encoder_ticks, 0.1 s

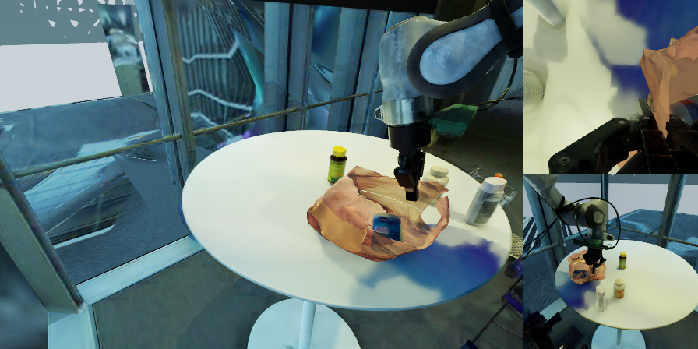R joints -14 18 21 -118 -12 117 0, 506 37 87, -27 -8 -96, -25 97 -1, 7. Camera 281 567 404, 75 -45 -48, -53 -85 -2
1884,2257,2285,701,1913,3378,2042,7

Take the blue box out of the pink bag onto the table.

1884,2256,2285,701,1913,3378,2042,4
